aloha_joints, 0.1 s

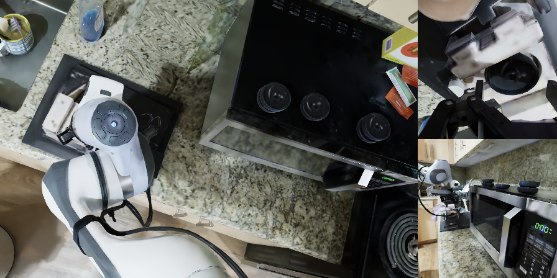R joints 9 28 13 -100 -1 146 -12, 691 271 102, 26 19 -95, -55 83 1, 74. Camera 452 208 1006, 21 -25 -95, -5 -97 24
[0.150, 0.489, 0.229, -1.739, -0.022, 2.543, -0.214, 0.84]

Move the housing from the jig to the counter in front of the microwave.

[0.161, 0.501, 0.217, -1.758, -0.042, 2.596, -0.204, 0.84]
